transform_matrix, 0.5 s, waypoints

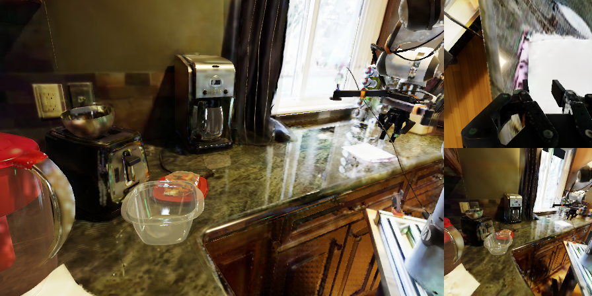R 549 35 86, -19 17 -97, 74 67 -2, 40. Camera -595 344 409, 87 30 -38, 35 -94 5
matrix: -0.646 0.740 -0.189 0.549 0.720 0.672 0.172 0.035 0.255 -0.025 -0.967 0.086; gripper: 0.040

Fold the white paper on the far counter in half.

matrix: -0.652 0.738 -0.173 0.549 0.713 0.675 0.190 0.034 0.257 0.000 -0.966 0.047; gripper: 0.039
